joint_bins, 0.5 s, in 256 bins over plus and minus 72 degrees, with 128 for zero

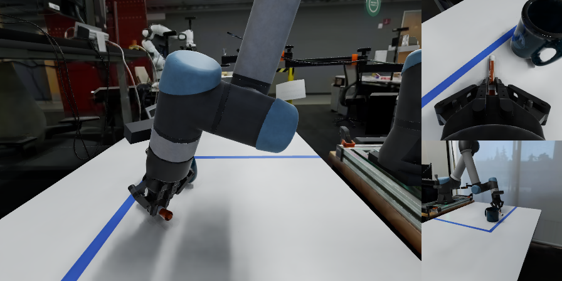R joints -177 -55 127 -182 -109 42, 535 84 29, 35 -31 -88, -67 -74 0, 16. Camera 382 501 286, 10 -95 -29, -100 -9 -4

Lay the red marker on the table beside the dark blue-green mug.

128 128 128 128 128 128 0
